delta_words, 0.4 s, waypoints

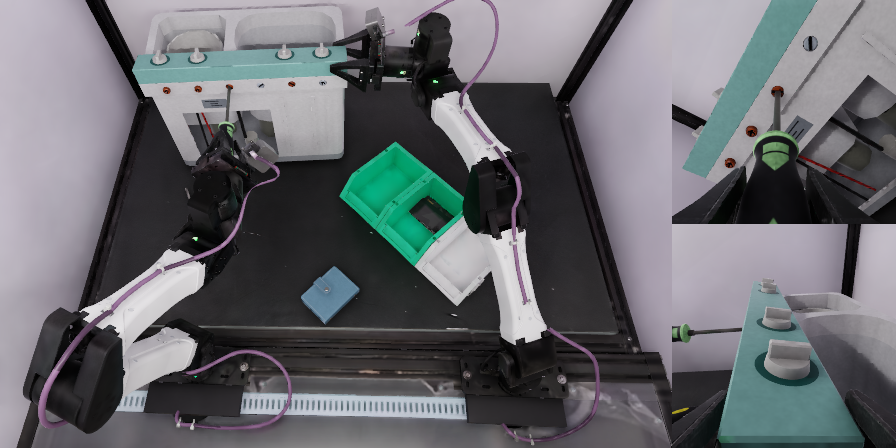R -1 643 715, -100 -3 8, 8 1 100, 57. L -208 681 538, -11 4 99, 52 85 2, 31. Camera 955, -1 88 47, 100 1 0

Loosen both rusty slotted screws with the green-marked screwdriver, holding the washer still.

R right 2 away 2 tipaway 0 close 6 L left 1 down 1 away 2 tipaway 2 cw 1 tipright 21 close 11
